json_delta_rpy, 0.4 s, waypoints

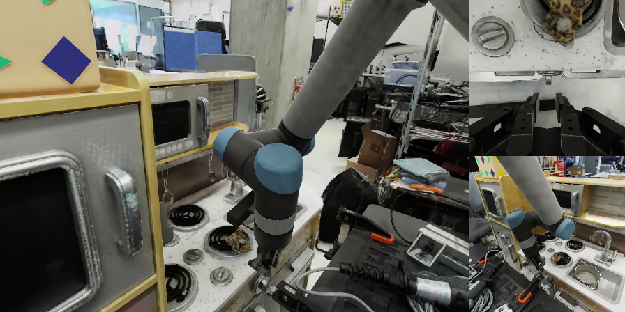R 464 -9 112, 13 -24 -96, 2 -97 24, 22. Camera 229 398 548, 61 -71 -36, -75 -66 4

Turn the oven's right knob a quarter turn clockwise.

{"arm": {"position": {"x": 4.5, "y": -8.3, "z": -36.7}, "rotation": {"roll": 0.0, "pitch": 0.1, "yaw": 0.0}}}
